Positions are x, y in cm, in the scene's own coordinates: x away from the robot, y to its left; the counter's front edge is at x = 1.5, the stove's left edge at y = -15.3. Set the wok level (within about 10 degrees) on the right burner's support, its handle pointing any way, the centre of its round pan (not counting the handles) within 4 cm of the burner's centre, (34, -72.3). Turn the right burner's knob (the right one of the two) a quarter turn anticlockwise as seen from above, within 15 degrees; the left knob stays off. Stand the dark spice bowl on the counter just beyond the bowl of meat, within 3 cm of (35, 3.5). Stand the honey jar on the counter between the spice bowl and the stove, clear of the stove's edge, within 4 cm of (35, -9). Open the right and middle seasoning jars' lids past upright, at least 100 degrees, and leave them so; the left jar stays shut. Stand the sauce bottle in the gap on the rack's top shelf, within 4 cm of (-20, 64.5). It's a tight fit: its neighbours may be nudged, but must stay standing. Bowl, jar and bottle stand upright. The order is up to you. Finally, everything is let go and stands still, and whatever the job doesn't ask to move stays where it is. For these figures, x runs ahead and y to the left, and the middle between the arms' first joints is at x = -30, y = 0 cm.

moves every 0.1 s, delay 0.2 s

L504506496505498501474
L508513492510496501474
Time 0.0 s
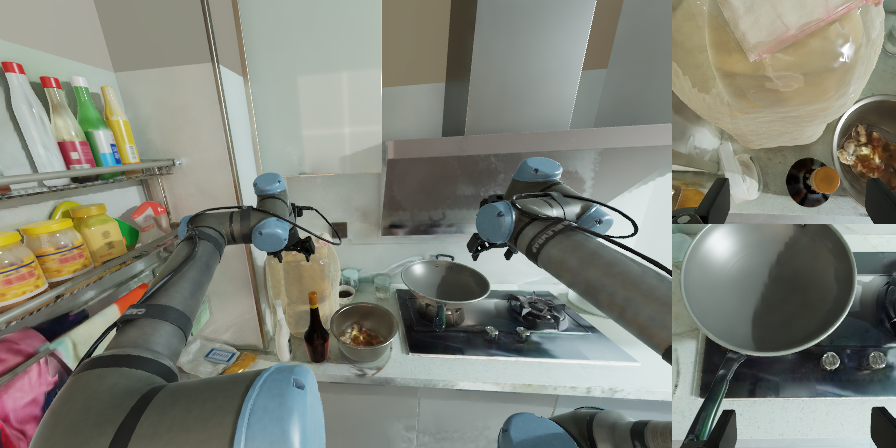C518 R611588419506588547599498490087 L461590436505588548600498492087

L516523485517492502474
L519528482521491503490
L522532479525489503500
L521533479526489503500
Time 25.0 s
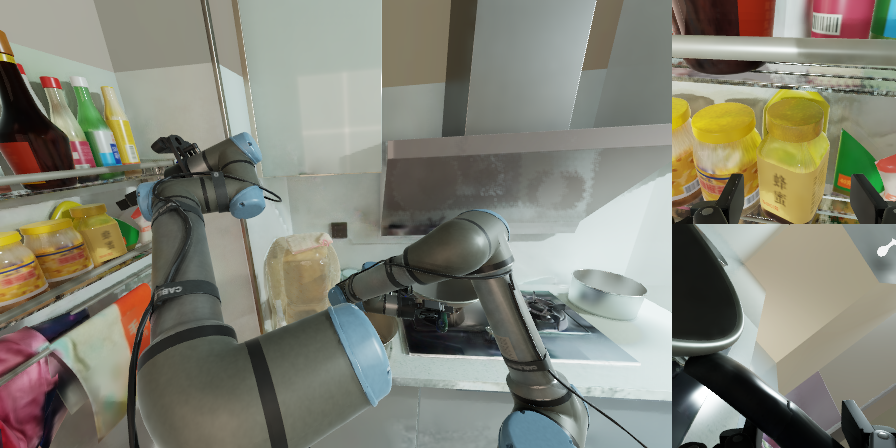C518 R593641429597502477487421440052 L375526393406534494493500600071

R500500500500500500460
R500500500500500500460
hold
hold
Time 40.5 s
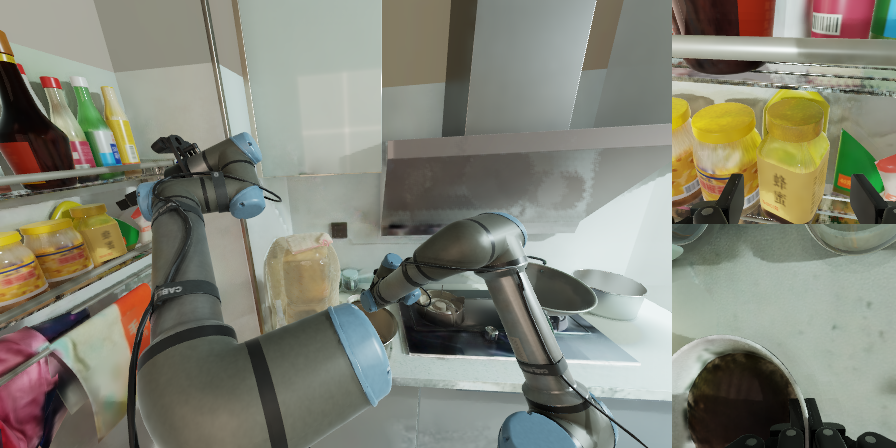C518 R529682495475591534590534474005 L375526394406534494493500600071

hold
R500499500
R500498501
R500497501
R500497501
R500497500
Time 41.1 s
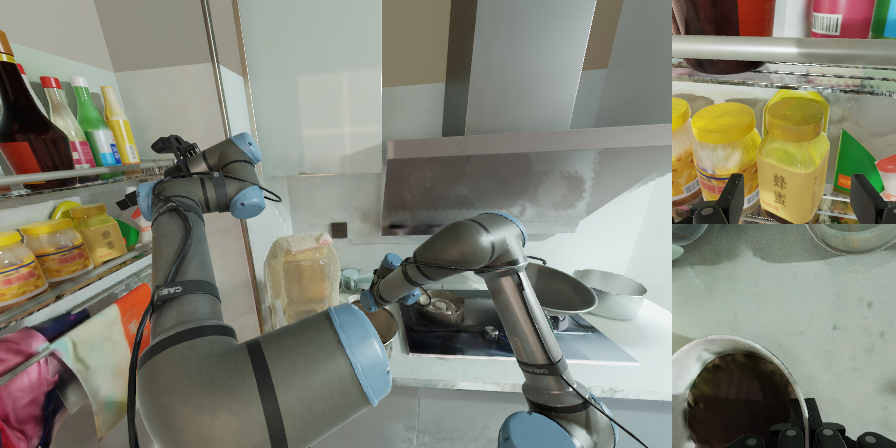C518 R529682495476591534590534474005 L375526394406534494493500600071

R500497501
R500497501501500500526
R500498500501500500526
R500498500501500500526
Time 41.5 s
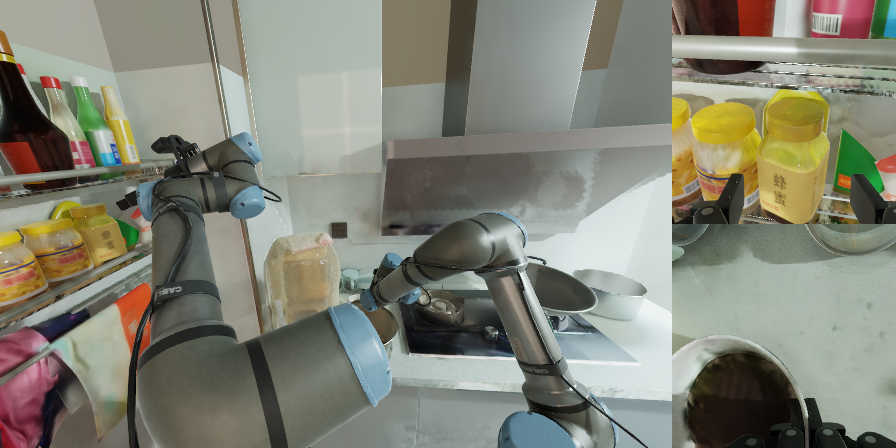C518 R529681495476591534590534474005 L375526394406534494493500600071

R499500499500500500514
R502489495
R506477491
R510465490503498498470
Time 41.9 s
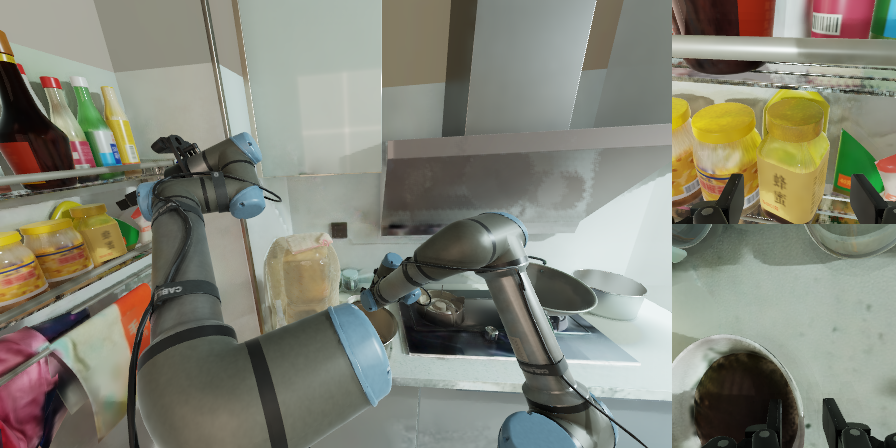C518 R529680495476591534590534474031 L375526394406534494493500600071

R511462492505497497470
R509470502511494493470
R505480510515492490486
R503489517518489487500
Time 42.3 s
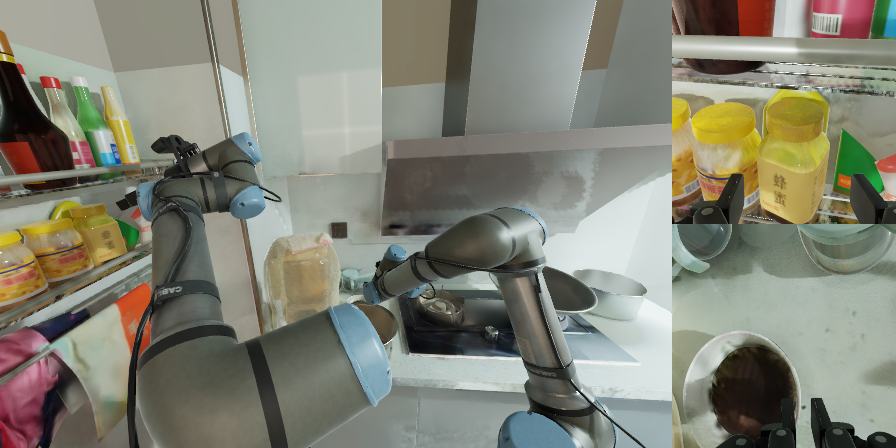C518 R533667492477589539592532479001 L375526394406534494493500600071

R503489517518489487500
R503488517518489488500
R502490517518490488500
R502491516517490488500
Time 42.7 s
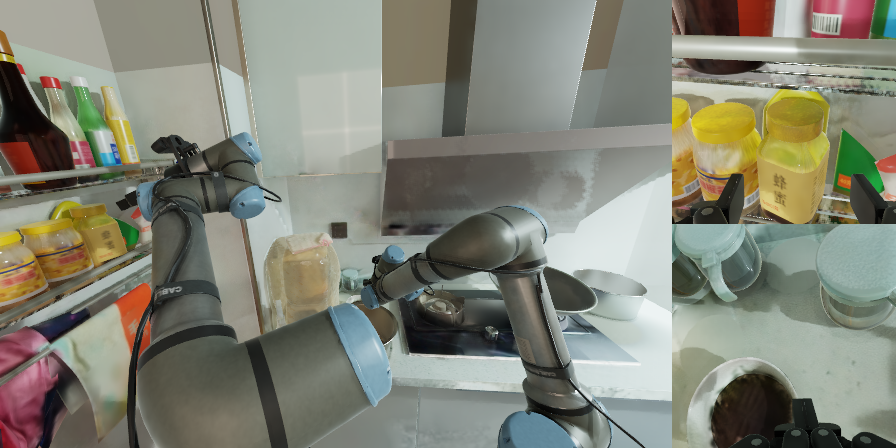C518 R534663498484581556598520498001 L375526394406534494493500600071

R502492515516491488500
R503494512513492490500
R502496510511494492500
R501499505506497496500
